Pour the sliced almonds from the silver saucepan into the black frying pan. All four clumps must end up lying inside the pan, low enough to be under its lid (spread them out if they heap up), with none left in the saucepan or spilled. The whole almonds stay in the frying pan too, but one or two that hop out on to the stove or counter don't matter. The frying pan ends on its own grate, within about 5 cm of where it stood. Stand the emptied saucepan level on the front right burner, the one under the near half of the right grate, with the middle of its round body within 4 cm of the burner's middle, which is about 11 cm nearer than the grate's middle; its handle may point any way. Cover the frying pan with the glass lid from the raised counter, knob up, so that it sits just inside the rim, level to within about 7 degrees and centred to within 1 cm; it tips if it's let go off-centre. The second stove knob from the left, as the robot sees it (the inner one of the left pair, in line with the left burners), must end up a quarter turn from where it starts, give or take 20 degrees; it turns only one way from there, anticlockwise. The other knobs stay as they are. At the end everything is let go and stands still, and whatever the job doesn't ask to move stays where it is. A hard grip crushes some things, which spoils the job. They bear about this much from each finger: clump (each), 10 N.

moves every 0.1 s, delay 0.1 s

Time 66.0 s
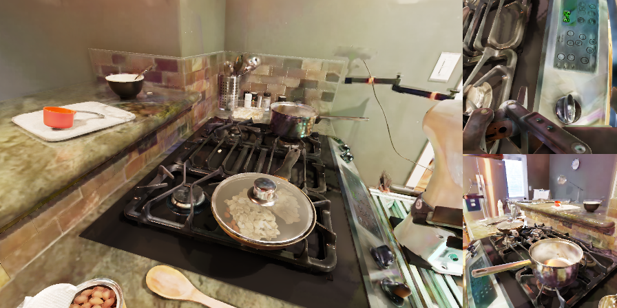C529 R595572327477558578586550488087e662457352

hold
R499502498
R499503498
R499503498
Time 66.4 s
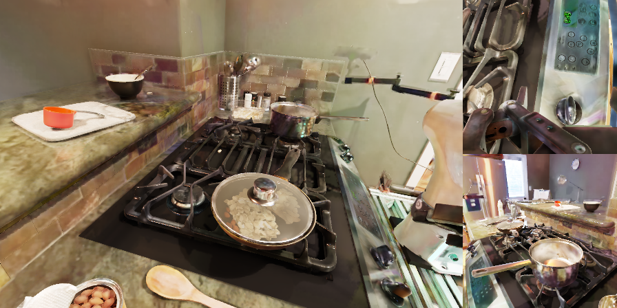C529 R595572327476558578585551489087e664457352

R500502499
hold
hold
hold
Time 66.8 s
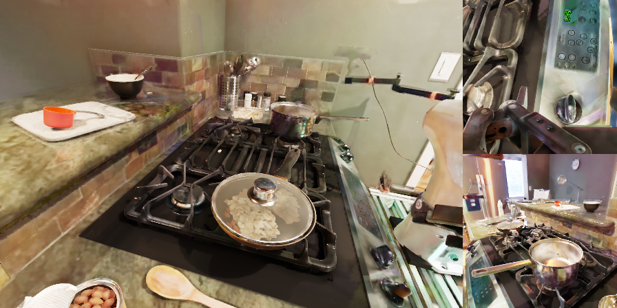C529 R595572327476558578585551489087e664457352

hold
hold
hold
hold
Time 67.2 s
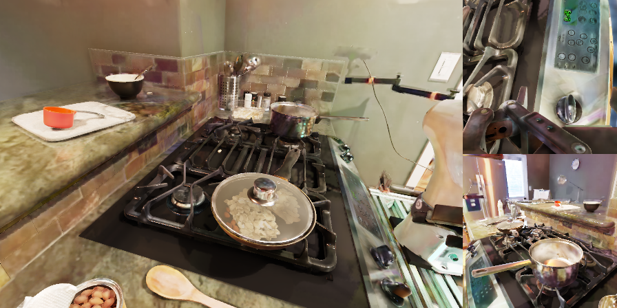C529 R595572327476558578585551489087e664457352

hold
hold
hold
hold
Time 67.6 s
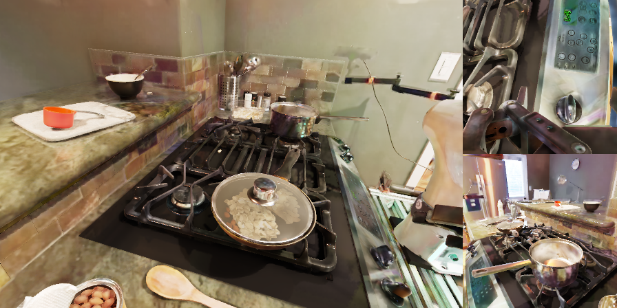C529 R595572327476558578585551489087e664457352

hold
hold
hold
hold
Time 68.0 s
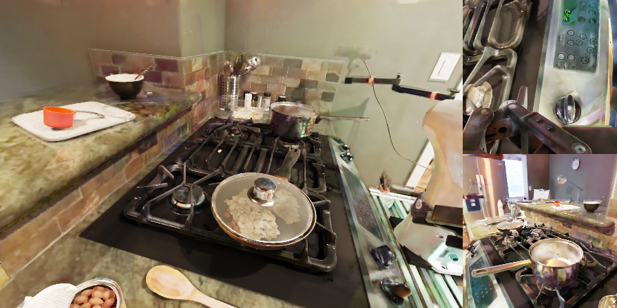C529 R595572327476558578586551489087e664457352

done
